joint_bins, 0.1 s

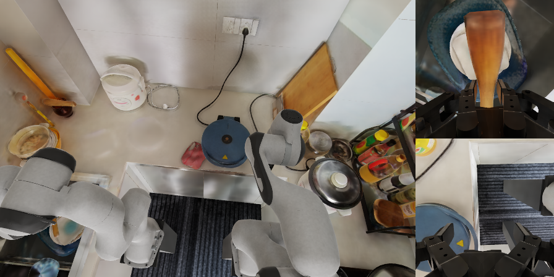R joints -1 -41 -1 -154 0 112 45, 322 -265 507, -3 2 -100, -100 2 3, 85. L joints 73 10 13 -145 13 153 -4, 16 708 272, -15 -2 -99, 54 -84 -6, 29. Camera -93 -34 1405, 48 3 -88, 10 -99 2

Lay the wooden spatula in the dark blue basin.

128 128 128 128 128 128 128 255 129 137 128 131 129 135 132 0
